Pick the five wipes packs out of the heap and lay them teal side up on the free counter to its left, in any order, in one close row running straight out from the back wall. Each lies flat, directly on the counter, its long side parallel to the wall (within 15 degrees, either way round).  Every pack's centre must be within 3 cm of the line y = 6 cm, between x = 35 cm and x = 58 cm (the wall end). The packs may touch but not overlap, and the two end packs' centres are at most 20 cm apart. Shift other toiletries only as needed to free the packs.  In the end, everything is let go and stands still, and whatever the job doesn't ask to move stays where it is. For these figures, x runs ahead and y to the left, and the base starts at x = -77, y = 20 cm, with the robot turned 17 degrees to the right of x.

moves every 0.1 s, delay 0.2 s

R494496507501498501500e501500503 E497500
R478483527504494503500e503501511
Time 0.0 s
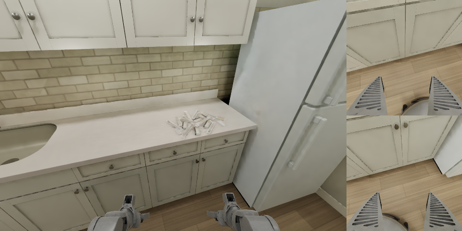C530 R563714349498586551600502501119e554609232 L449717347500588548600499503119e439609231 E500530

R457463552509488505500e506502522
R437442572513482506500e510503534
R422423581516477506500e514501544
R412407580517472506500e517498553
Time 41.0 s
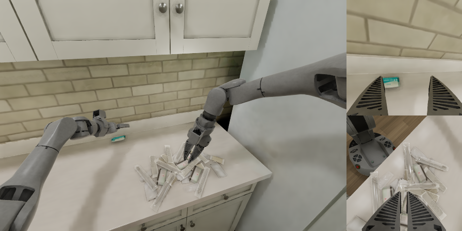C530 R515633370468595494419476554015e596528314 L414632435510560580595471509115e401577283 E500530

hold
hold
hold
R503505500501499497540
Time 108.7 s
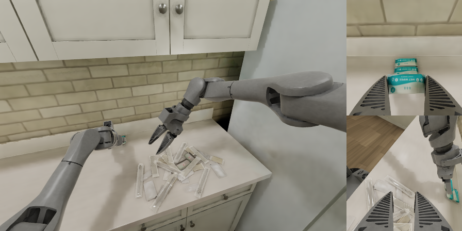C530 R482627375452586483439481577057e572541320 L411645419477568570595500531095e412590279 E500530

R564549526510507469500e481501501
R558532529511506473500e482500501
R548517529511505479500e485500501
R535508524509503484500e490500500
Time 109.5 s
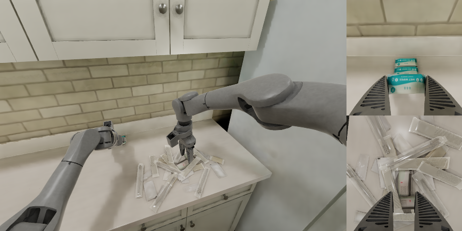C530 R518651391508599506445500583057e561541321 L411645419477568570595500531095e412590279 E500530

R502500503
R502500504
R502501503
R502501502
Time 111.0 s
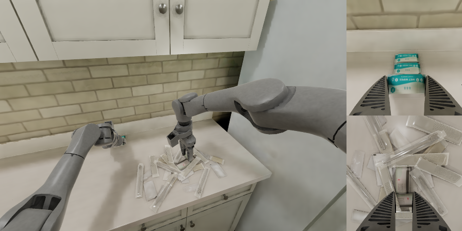C530 R519652394509599507445499584043e558544320 L410652420479575563595501531095e412586286 E500530

R496507499e492504499 L501509503494500498500
R493502501 L503506503496501498500
R495506499 L502503504
R497510497 L500504503
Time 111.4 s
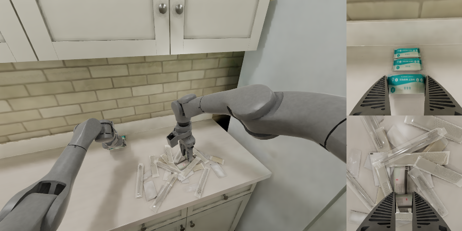C530 R518654395510599507445499584043e554547319 L410656421481580557595501531095e413582291 E500530

R498511496 L499504503e495494502
R499510496 L498504503e494494502
R500508496 L495501502
R501506494 L497501502
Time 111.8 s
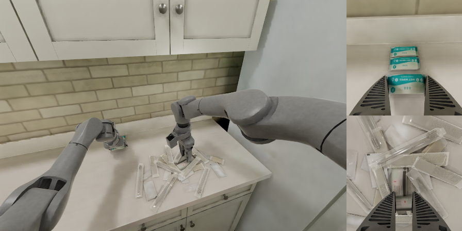C530 R517657395509599507445499584043e553549319 L410658421482580557595501530095e413580292 E500530

R502505494 L501502503
R502502496 L501503503
R502501496 L500502503
R501501496 L499502502
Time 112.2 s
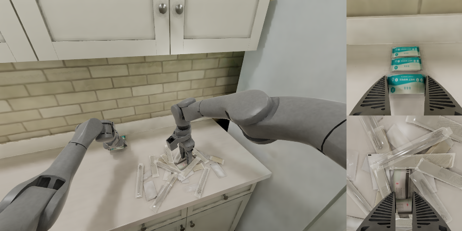C530 R518658393510599507445500583043e554548319 L410659422482580557595501530095e412579293 E500530

R501502497 L499502502
R500502497 L499502502
R500502497 L499501502
R499503498 L499501502
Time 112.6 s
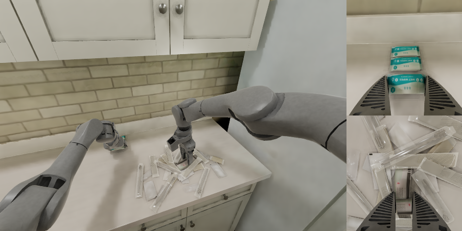C530 R519659392510599507445500583043e556547319 L410660422482580557595500530095e412578293 E500530

R499503499 L499502502
R499504499 L499502502
R498506497 L499501502
R498506497e498499501 L499501502
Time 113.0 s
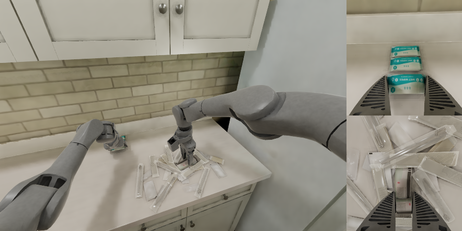C530 R519659393510599507445499584043e557547319 L410660423482580557595500530095e412578294 E500530

R498506497e498499501 L499501502
R494501500 L499502502
R496502499 L499502503
R497504498 L499501502
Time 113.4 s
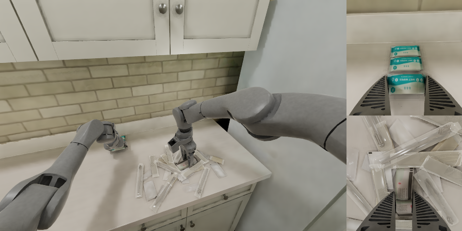C530 R519661392510599507445500584043e556547319 L410661423482580557595501530095e412578294 E500530

R497504497 L499500502
R497503497
R498503497
R498503497
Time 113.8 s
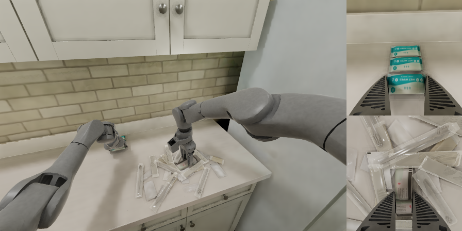C530 R519661393510599507445500584043e556547319 L409661423482580557595500530095e413577294 E500530

R498503498
R498502498
R499501498
hold
hold
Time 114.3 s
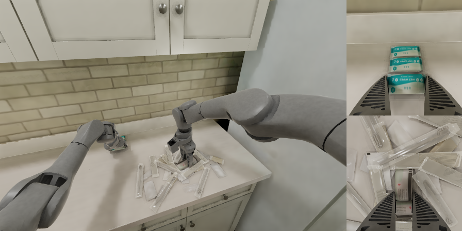C530 R519662392509599506445500583043e555548319 L409661424482580557595500530095e413577294 E500530

hold
R500500500500501500495 L500501500500500500522
R500500500500501500495 L500501500500500500522
R500500501500500500490 L500501500500500500514
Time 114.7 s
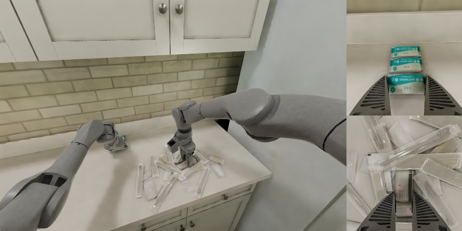C530 R518662392509599506445500584041e555548319 L409661424482580557595500530102e412577294 E500530

R500500501500500500490
R500500501500500500490
R500501500500500500495
R500501500500500500495
